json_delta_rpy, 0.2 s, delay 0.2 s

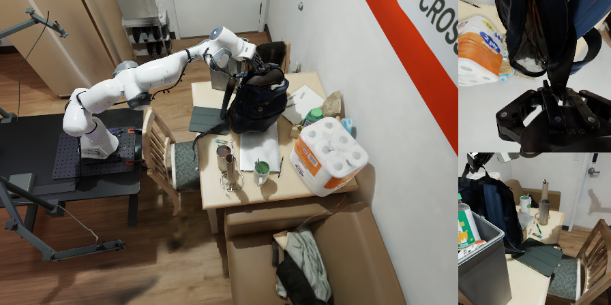R 926 119 441, 71 2 -71, -2 100 0, 20. Camera 608 -884 1504, 6 46 -89, 99 -13 1

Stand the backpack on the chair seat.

{"arm": {"position": {"x": 0.0, "y": 0.4, "z": 0.1}, "rotation": {"roll": 0.0, "pitch": -0.2, "yaw": -0.1}, "grip": 0.00}}
